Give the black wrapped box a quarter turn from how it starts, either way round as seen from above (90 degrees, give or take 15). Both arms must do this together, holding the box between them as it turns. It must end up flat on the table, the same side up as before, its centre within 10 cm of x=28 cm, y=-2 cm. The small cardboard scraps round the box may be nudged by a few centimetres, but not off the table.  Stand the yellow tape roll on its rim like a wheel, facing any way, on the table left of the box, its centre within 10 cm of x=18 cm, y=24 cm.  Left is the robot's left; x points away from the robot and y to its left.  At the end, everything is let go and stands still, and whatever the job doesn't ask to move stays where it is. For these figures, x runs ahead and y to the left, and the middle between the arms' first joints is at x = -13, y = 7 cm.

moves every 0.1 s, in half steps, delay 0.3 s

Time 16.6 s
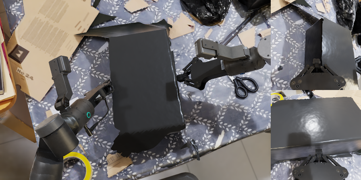C572 R528719331420560498497500600000e626676267 L483720325533564569580442515000e443705207

R465488515499502506500e483500520 L547482458503506492500
R462486513499502506500e483500518 L547482458505506495500
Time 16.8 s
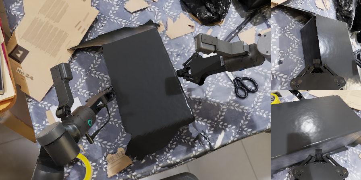C572 R527719334420560501500499600000e625676268 L485720321534564568580442514000e443705203

R461488506499500506500 L546484460505506495500
R464486499499498506500 L539486471503506494500
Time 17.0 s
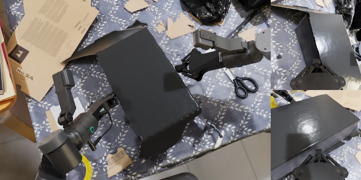C572 R526719338420560503503499600000e623677270 L487719317534564568580442515000e444706200

R467492493497498506500 L535490481503504494500
R469496491497498506500 L533490483503504494500
